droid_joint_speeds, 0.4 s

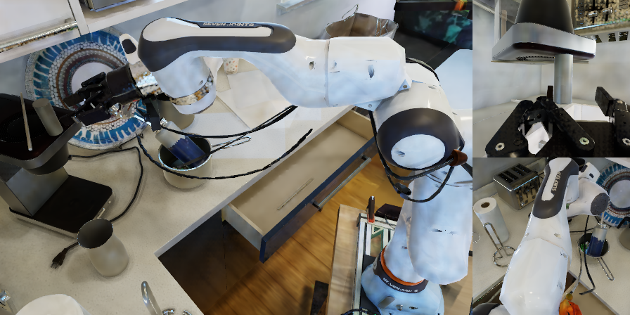R joints 1 13 3 -90 79 152 -88, 811 102 400, 80 52 -31, -55 84 -1, 62. Camera 295 501 824, 22 -65 -72, -95 -32 0

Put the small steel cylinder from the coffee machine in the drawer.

[0.04, 0.11, -0.01, 0.12, -0.03, 0.02, 0.04, 0.29]
